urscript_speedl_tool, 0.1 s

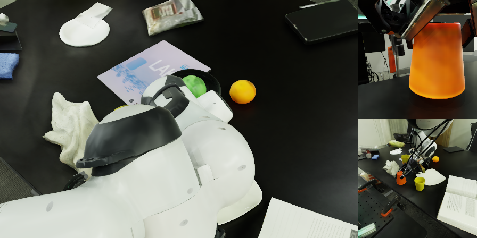R -163 880 558, -76 58 -30, -37 0 93, 63. Camera 958, 0 74 67, 100 0 0

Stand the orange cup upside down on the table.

speedl(in_tool([-0.031, -0.007, 0.008, 0.17, -0.21, -0.01]), a=5)
rq_move(183)
